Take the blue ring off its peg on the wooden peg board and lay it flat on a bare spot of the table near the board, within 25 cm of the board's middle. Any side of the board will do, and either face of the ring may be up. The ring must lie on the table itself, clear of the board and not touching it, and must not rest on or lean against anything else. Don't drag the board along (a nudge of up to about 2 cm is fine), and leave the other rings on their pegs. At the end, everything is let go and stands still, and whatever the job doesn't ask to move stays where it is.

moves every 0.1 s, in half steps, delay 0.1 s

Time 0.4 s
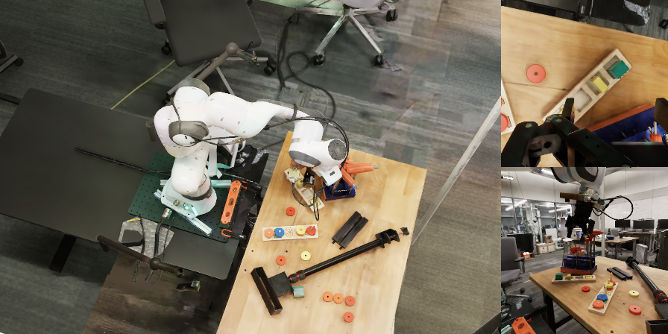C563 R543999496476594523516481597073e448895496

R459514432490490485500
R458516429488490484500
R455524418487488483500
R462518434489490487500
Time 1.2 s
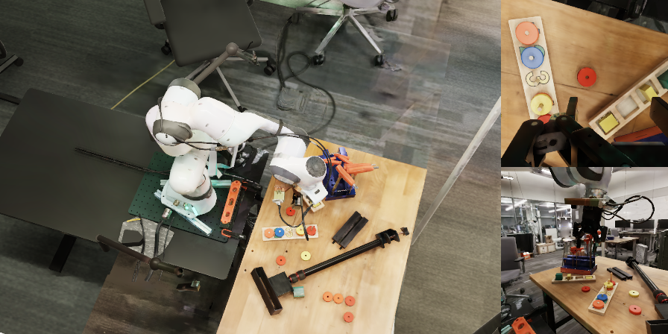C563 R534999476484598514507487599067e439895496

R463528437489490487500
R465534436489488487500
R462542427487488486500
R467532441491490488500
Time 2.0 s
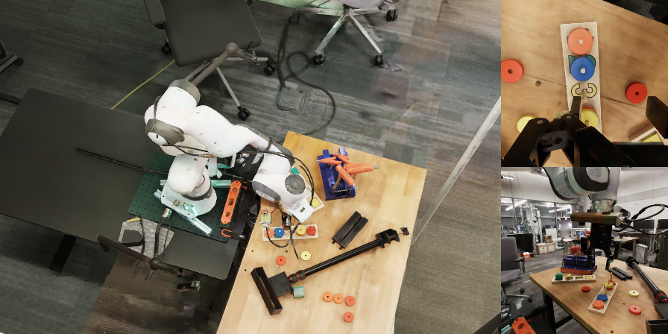C563 R526999460493600506499494600061e436895495

R482536467491492492500
R488524472494492494500
R493522480494494494500
R497520482496494495500
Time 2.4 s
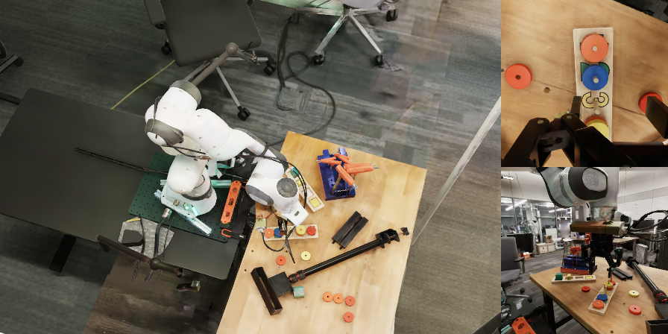C563 R523999457497600504496496600060e437895495

R497522482495494497500
R497522482495494497500
R497522482495494497500
R497522482493494496500
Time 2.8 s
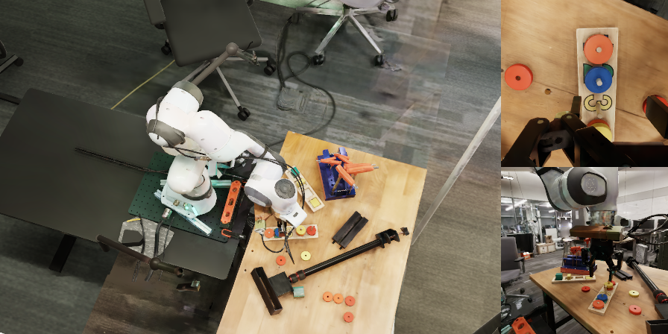C563 R523999456498600503495497600060e438895494

R497520485495494497500
R497514485495496497500
R497506485
R499502486
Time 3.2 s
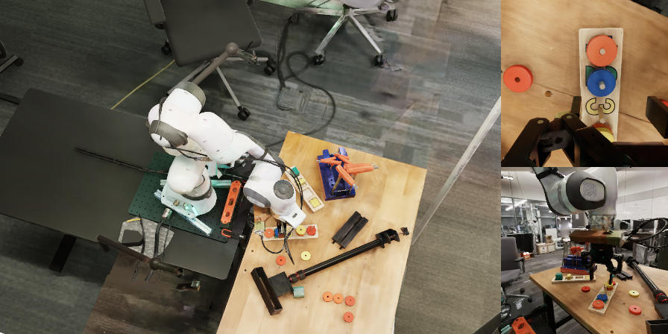C563 R523999456499600501494499600060e440895493

R499500486
R498500487
R497500489
R497502494
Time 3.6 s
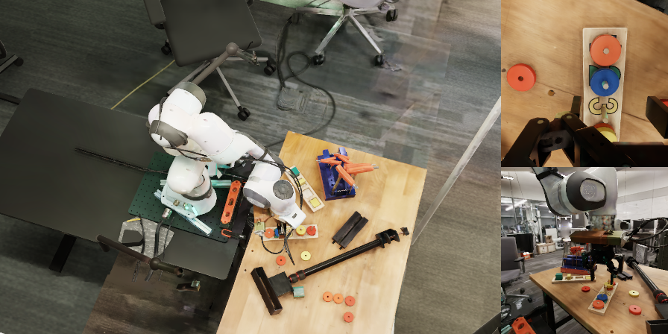C563 R523999455500600500494500600060e440895493

hold
hold
hold
hold
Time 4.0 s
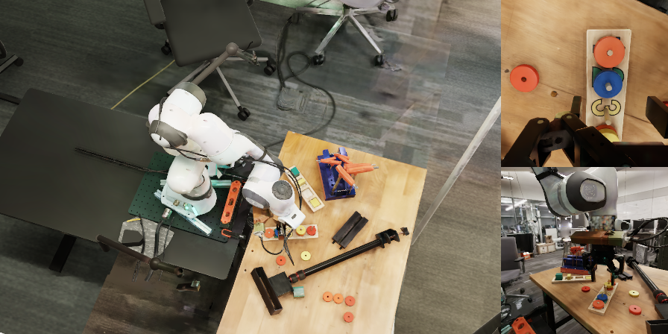C563 R523999454500600500493500600060e440895493

R501518503
R501536503
R500536504
R500542504
R502540504
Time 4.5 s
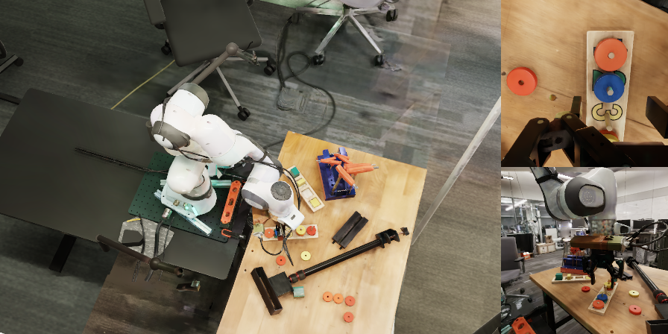C563 R522999454500600499493501600060e443895492

R502538504
R504534505
R504530505
R506526506
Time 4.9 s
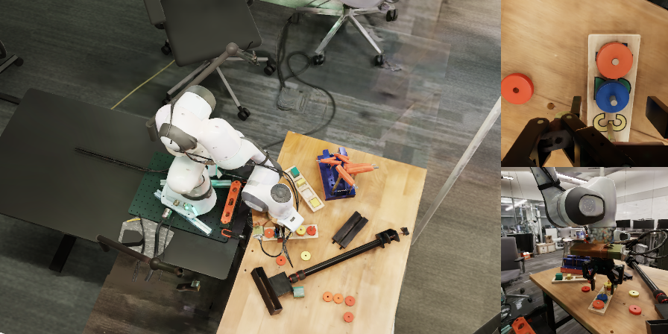C563 R522999454500600499492501600060e448895490

R506524506
R506522506
R507522508
R507516508
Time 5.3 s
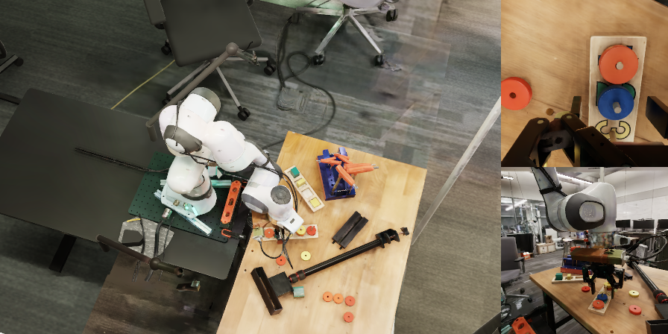C563 R522999454500600498492502600060e452896489

R507510508
R508506509
R508502509
R508502509
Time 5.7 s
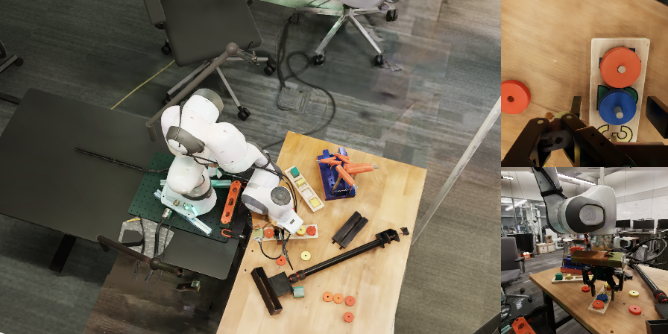C563 R521999453499600498492502600060e453896488

R508502509
R509502508
R507500504
R504500500
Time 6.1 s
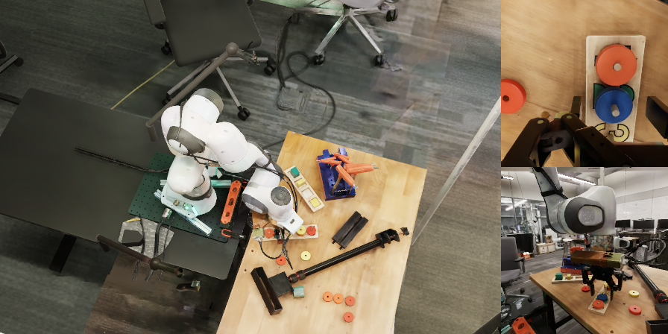C563 R522999455500600499493501600060e454896488

R504500498
hold
R503500499500500500460
R500500500500500500460
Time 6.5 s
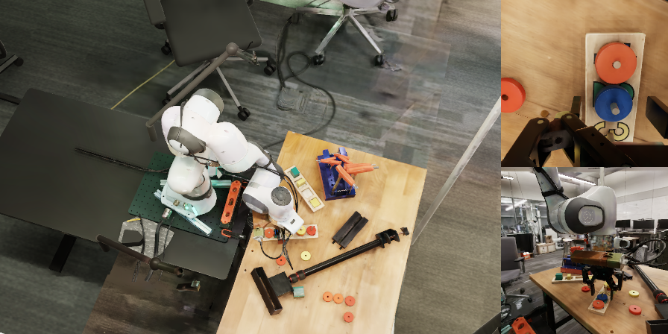C563 R522999455500600500493500600059e454896488

R500500500500500500460
R500500500500500500460
R500500500500500500460
R499500502500500500464
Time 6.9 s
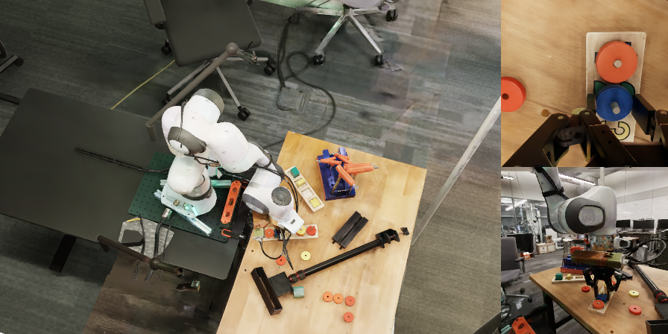C563 R523999455500600500493500600035e454896488

R499500502500500500464
R499500502500500500464
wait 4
R496490502
R495482504
R494470503
R494460503
R493448505
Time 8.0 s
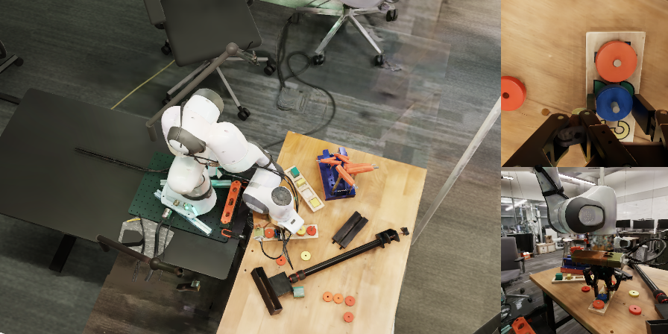C563 R523999455500600500493500600035e453896488

R491440504
R492436502
R491434499
R489448498
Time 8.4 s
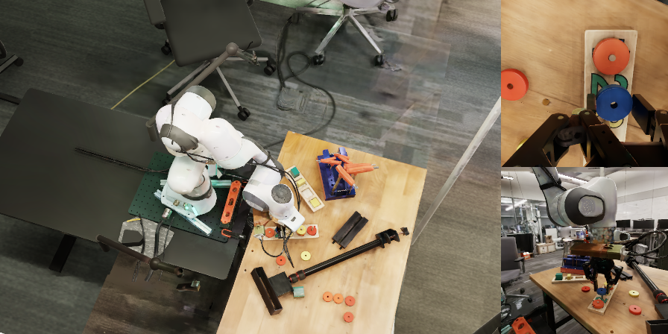C563 R523999455501600501493499600035e447895490

R488462497
R487476495
R485484494
R485488494
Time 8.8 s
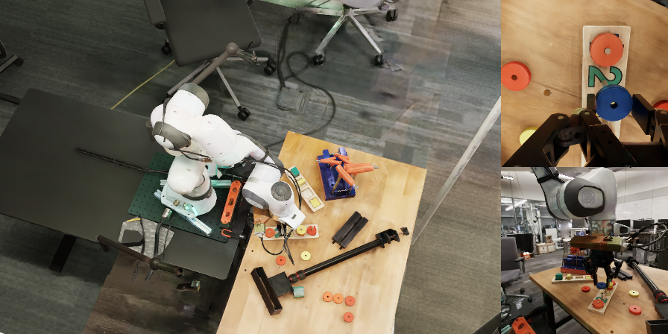C563 R524999456502600501493499600035e442895492

R485490494
R487490495
R491490495
R494494499
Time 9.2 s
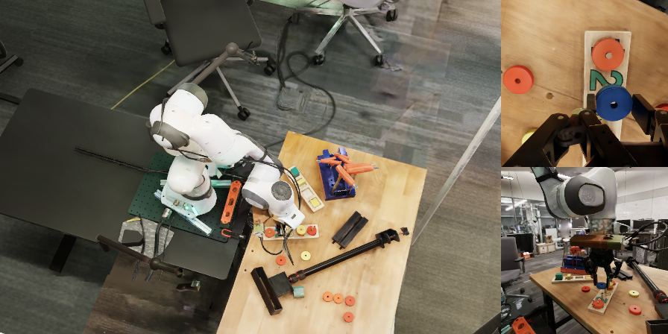C563 R522999455500600500493500600035e441895493

R497498501
hold
R498504503
R499504502
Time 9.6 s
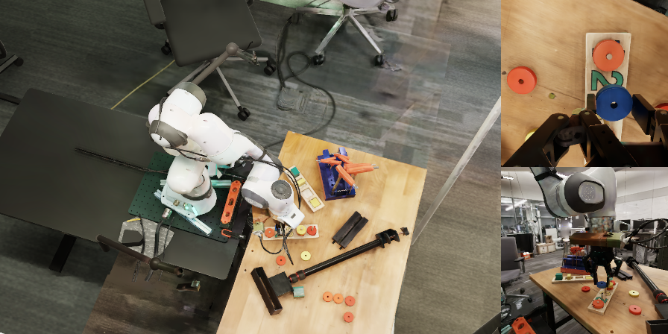C563 R522999455500600500493500600035e440895493

hold
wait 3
R498500515
R495500532
R493498560
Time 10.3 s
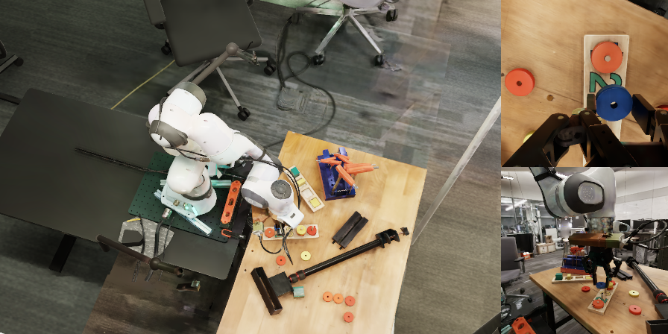C563 R521999456500600500493500600035e440895494

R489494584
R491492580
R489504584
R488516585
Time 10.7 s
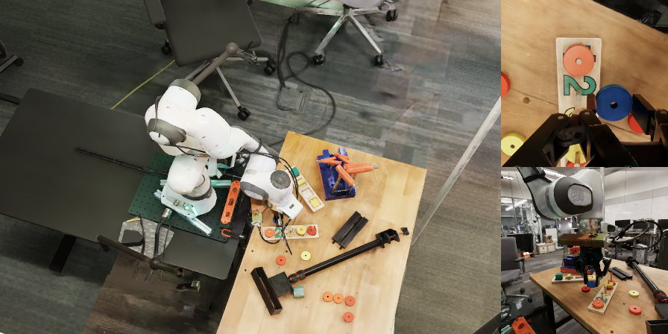C563 R520999465499600498492501600035e437895496

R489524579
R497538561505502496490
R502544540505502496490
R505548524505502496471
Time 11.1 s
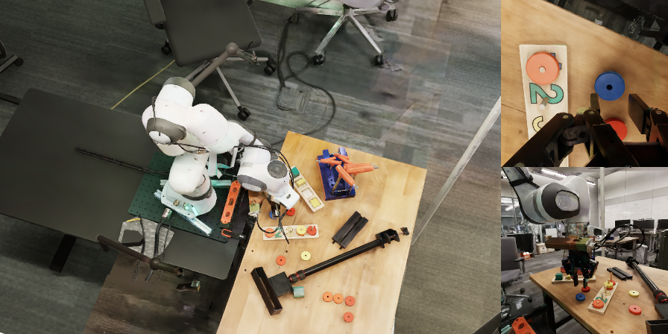C563 R518999474499600498492502600024e435895497

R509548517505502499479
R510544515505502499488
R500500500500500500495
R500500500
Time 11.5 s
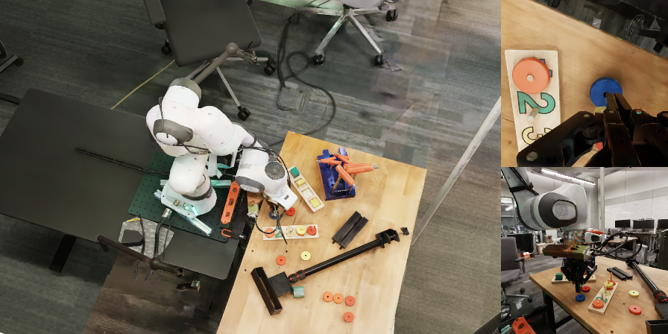C563 R517999475499600498492502600000e440895496

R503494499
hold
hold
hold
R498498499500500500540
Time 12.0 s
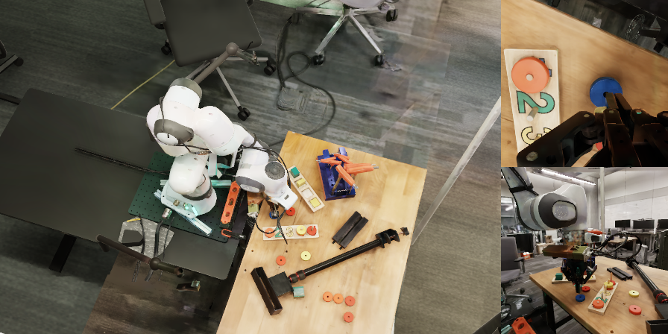C563 R517999475500600498492502600000e440895496

R498498499500500500540
R498498499500500500540
R498498499500500500540
R499500502500500500540
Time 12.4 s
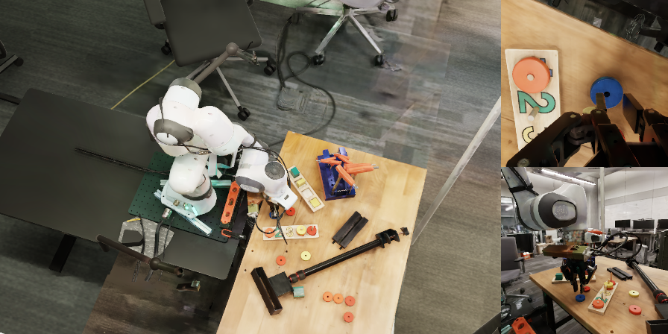C563 R517999475500600498492502600022e440895496

R499500502502500501533
R499500502502500501525
R500500500502500501517
R502500501500500500508
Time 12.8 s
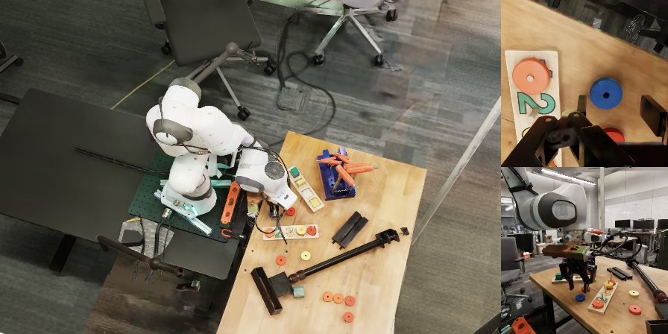C563 R517999475500600498492502600055e439895496

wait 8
R504510498
R505518496
R506526494503500499500
R506532494
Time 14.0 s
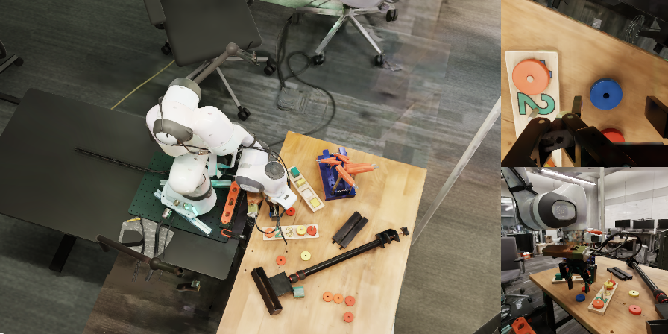C563 R517999475500600498492502600059e440895496

R507532492
R506534494
R507532495503500499500
R507532495504500500500
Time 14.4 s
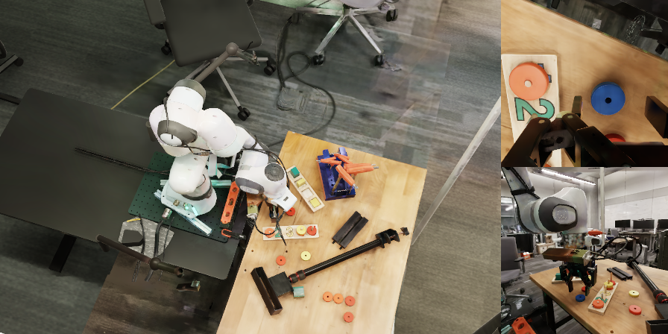C563 R516999475500600498492502600059e443895495

R509528496
R509522496
R511518497
R510514499
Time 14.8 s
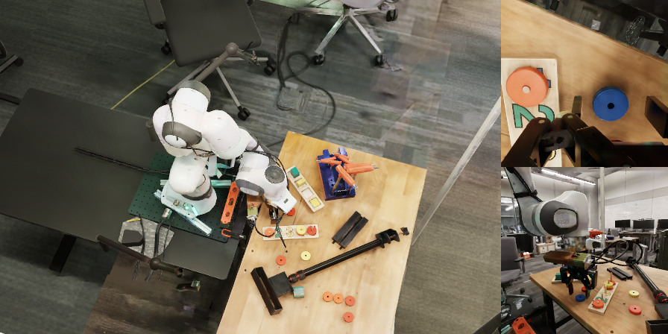C563 R516999475499600499493501600059e447895494

R510512499
R510512499
R508510498
R505508499
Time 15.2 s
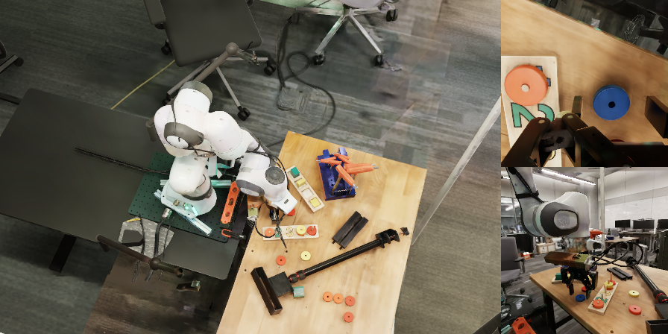C563 R517999474499600500493500600059e448895493

R503506499
hold
hold
hold
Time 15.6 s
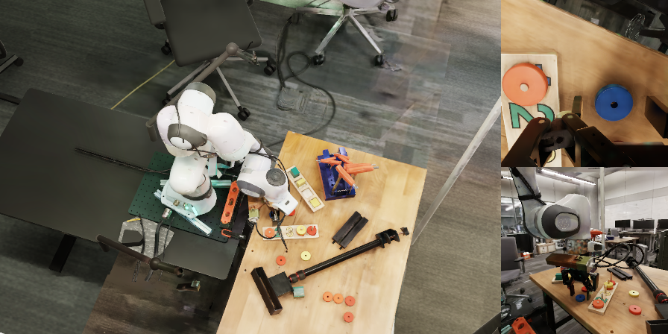C563 R518999474499600500492500600059e451895493

hold
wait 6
R500496500499502497460
R500496500499502497460
R497496501500502500460
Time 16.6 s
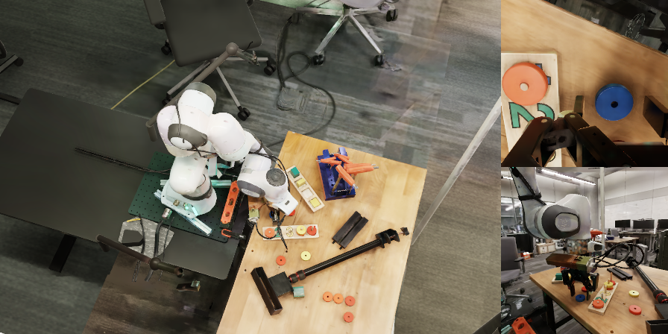C563 R518999474500600500492500600052e451895493

R496498502500500500460
R495498501500500500460
R495500501500500500464
R495500501500500500464
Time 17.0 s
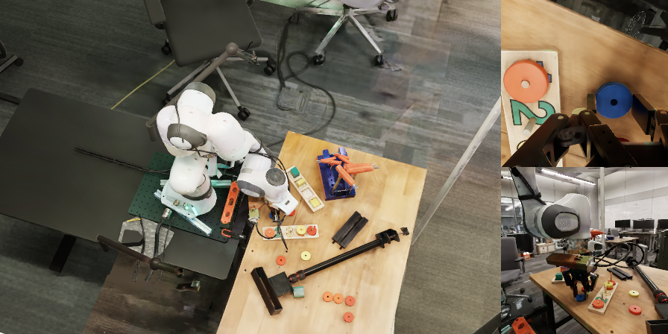C563 R518999474500600500492500600035e450895493

R497500501500500500464
hold
hold
hold
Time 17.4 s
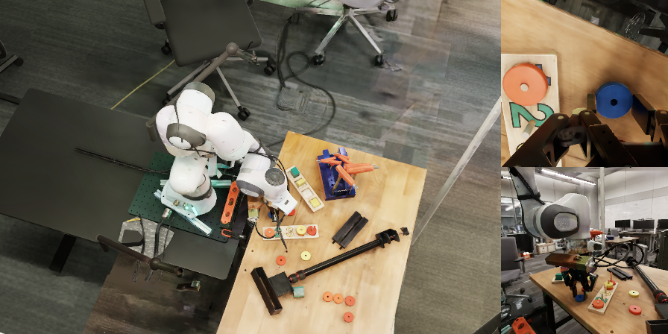C563 R517999474500600500492500600035e450895493

hold
R500494500
R500486500
R501472503
R499460509
R498464508
R498474508
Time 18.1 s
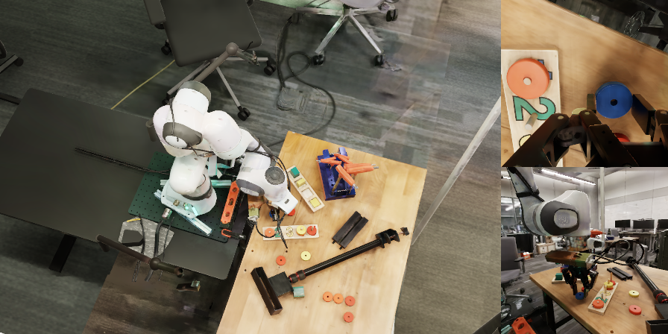C563 R518999474501600500492500600035e446895494

R496486507
R494496506
R494500506
R497500505
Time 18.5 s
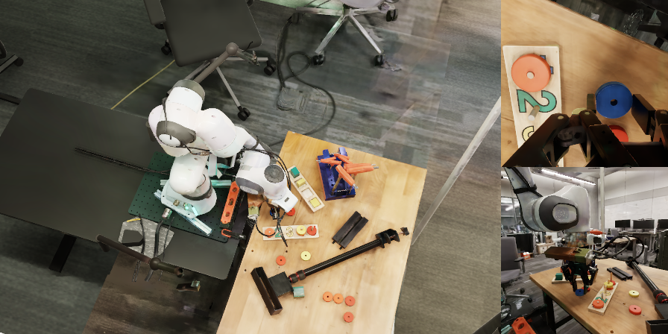C563 R518999475502600500492500600035e442895495

R498500503
hold
hold
R504498498
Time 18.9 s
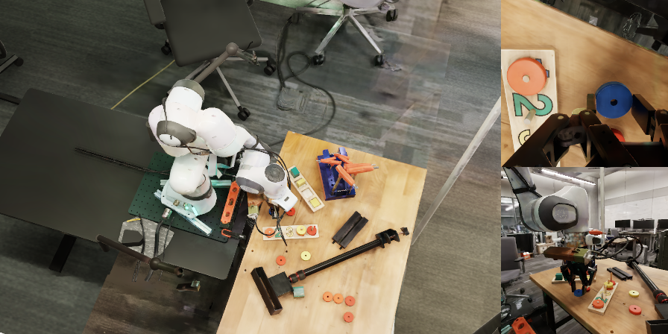C563 R517999476500600500492500600035e442895495

R504498498
R504498498
R502498497
hold
hold
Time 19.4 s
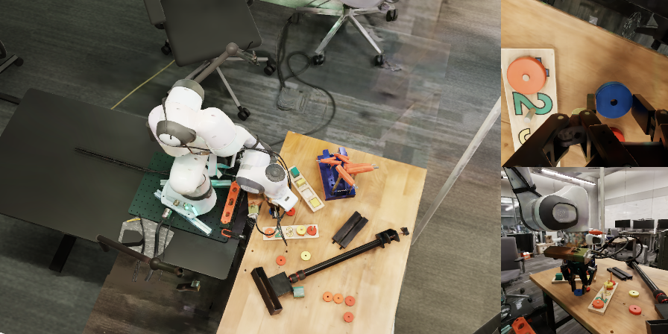C563 R518999476500600500493500600035e442895495

hold
hold
hold
R502510501
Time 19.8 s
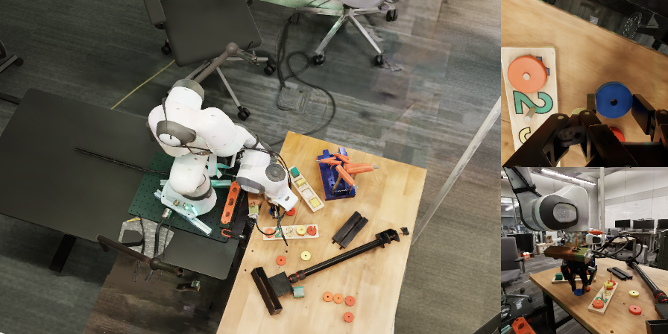C563 R518999476500600500492500600035e442895495

R502516504
R503522506
R503522506
R505526507
R506530506
R509528505
R509528505
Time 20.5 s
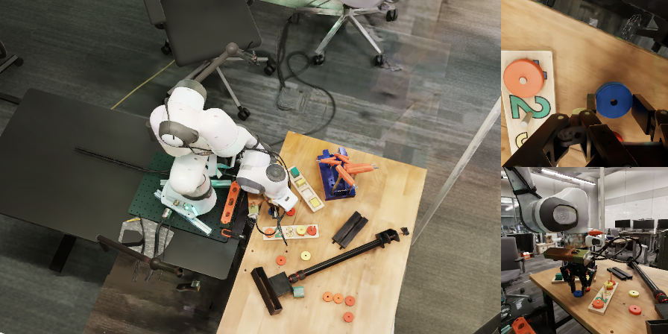C563 R517999476499600500492500600035e444895495

R509528505
R509524505
R509520505
R509516505
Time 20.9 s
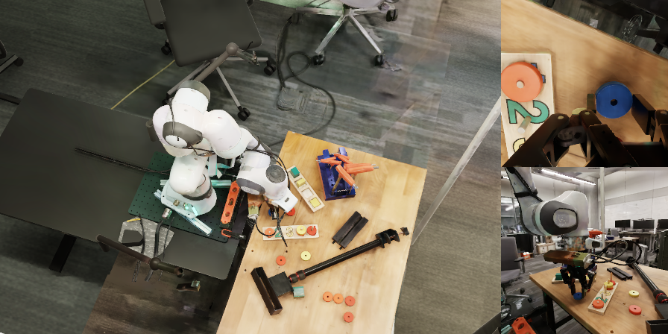C563 R517999476499600500492500600035e447895494

R510514506
R508512507
R504508505
R503504502
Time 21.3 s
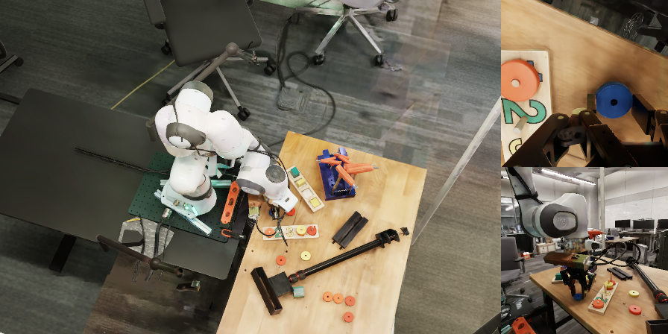C563 R518999476500600500492500600035e449895493

hold
hold
hold
R499498502500500500520
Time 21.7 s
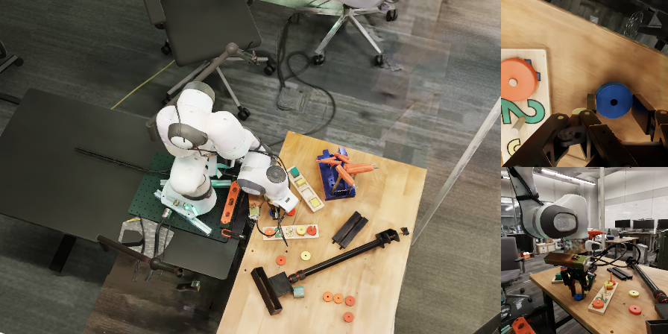C563 R518999477500600500493500600035e451895493

R498498499500500500520
R498496499500500500522
R498494499500500500516
R498482499500500500512
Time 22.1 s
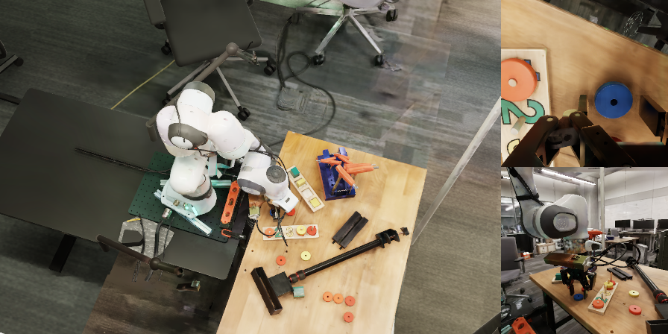C563 R518999477500600500493500600053e450895493

R498470499500500500505
R497436501500500500521
R495406501502500501517
R493382500500500500515
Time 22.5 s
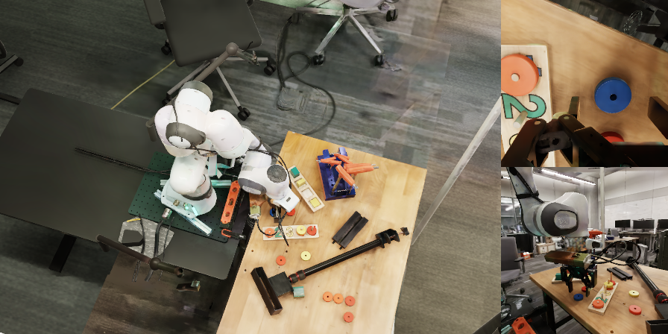C563 R519999477500600500493500600068e447895494

R491368499498500499507
R485398498
R481434496
R481468493
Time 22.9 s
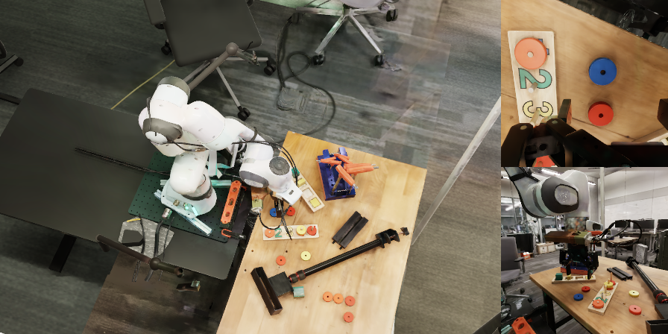C563 R521999477501600501492499600078e430896498

R479488492
R477498491
R479498492
R482496492
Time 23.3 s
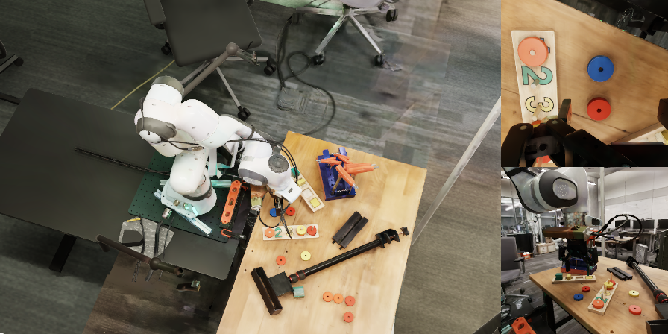C563 R520999478501600501492499600078e426897499

R488494493
R492494493
R496496495
hold
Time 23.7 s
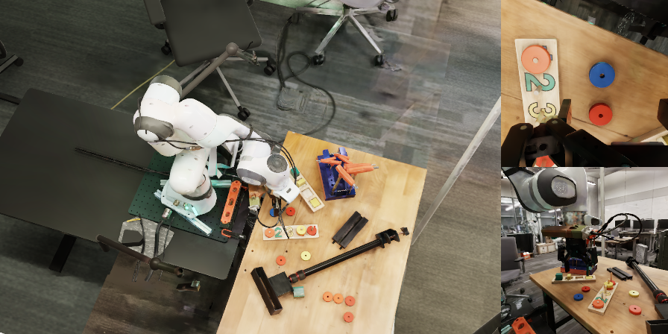C563 R518999477500600500493500600078e424897500

hold
hold
hold
hold
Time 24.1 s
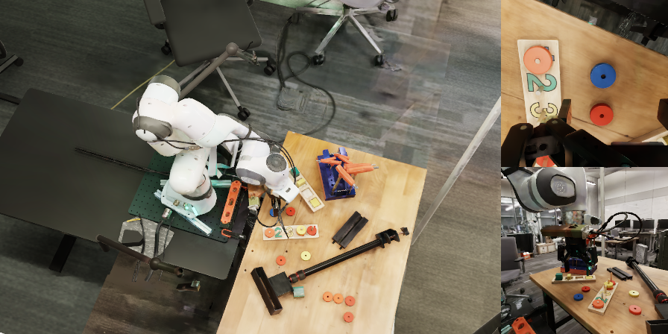C563 R518999477500600500493500600078e423897500

hold
hold
hold
hold
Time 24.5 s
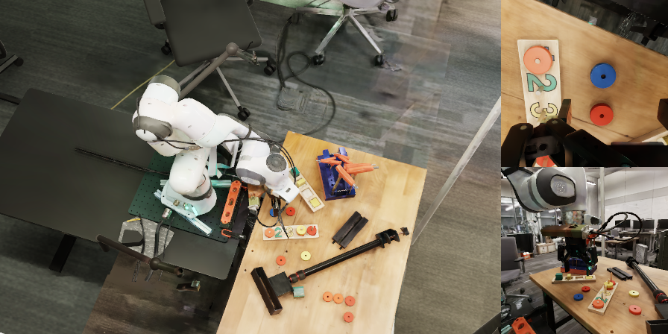C563 R518999477500600500493500600078e423897500

hold
hold
hold
hold
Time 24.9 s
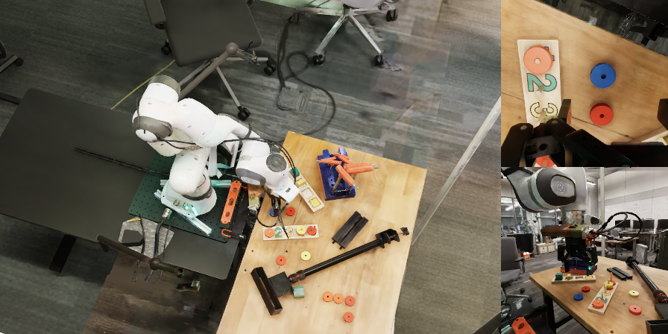C563 R518999477500600500493500600078e423897500

hold
hold
hold
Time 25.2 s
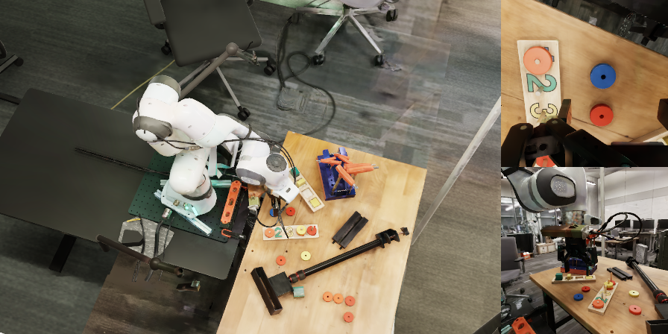C563 R518999477500600500493500600078e423897500

hold
R504500500
R504498500
R504498500
done
